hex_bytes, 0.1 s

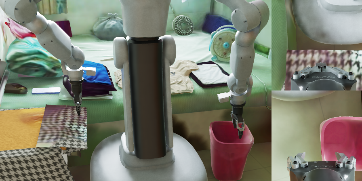R 514 793 1226, 17 98 10, 0 -10 100, 84. L -280 692 1234, -1 100 0, 16 0 -99, 0. Camera 1149, 0 42 91, 100 0 0

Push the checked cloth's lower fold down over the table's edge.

80080080080080080029483E7F289980D7D57E7FFF
